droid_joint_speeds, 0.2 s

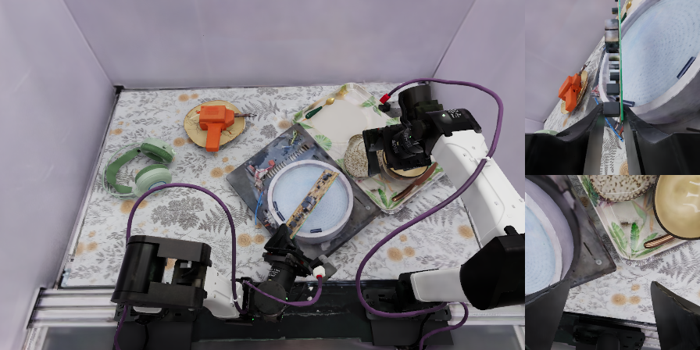R joints 7 80 73 -59 -2 -2, 289 -267 179, 41 6 -91, 15 -99 0, 84. L joints -94 105 29 77 -71 49, 147 -18 130, 92 -38 0, -26 -62 -74, 17. Camera -127 25 847, 51 2 -86, 0 -100 -2

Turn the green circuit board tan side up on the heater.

[0.00, 0.00, 0.00, 0.00, 0.00, 0.00, 0.00, 0.00, 0.34, -0.13, 0.22, 0.02, 1.44, 1.00]
